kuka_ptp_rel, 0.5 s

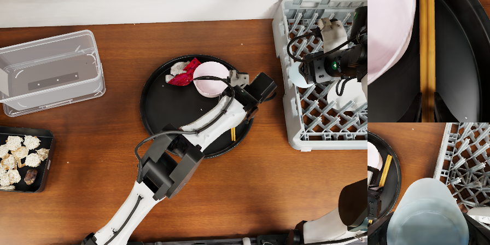R joints -10 99 99 -63 -11 -19, 418 -298 240, 47 10 -88, 19 -98 -1, 64. L joints -47 145 120 -45 -20 -40, 423 -127 19, 46 -1 -89, -7 -100 -2, 13. Camera 28 47 893, 37 -2 -93, -5 -100 0

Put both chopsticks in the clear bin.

R: GRIP(58.9)
L: PTP_REL {A1 -0.53, A2 -3.21, A3 -0.20, A4 -0.23, A5 -0.77, A6 -0.77}
L: GRIP(8.4)
